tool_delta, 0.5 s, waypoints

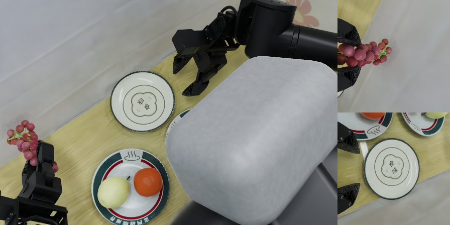R 29 977 409, -47 86 -18, -36 0 93, 60. L -294 865 199, -29 56 78, 57 -55 61, 36. Camera 1035, 0 95 32, 100 0 0

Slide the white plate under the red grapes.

R488504549502499499499 L500500500500500500464
